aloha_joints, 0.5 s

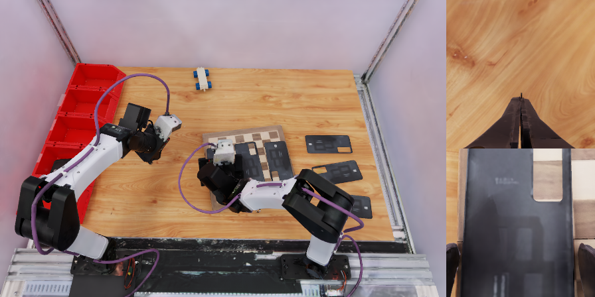R joints 58 101 47 11 41 33, 295 -19 45, 85 11 -51, 13 -99 0, 83. L joints -18 86 60 -36 14 25, 312 178 102, 37 -36 -86, -72 -70 -1, 1. Camera -157 -26 992, 49 0 -87, 2 -100 1
[-0.309, 1.498, 1.053, -0.629, 0.236, 0.434, 0.01, 1.017, 1.767, 0.819, 0.188, 0.723, 0.573, 0.91]

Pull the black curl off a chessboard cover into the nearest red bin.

[-0.151, 1.300, 0.948, -0.698, 0.211, 0.383, 0.00, 1.011, 1.712, 0.841, 0.207, 0.748, 0.574, 1.00]
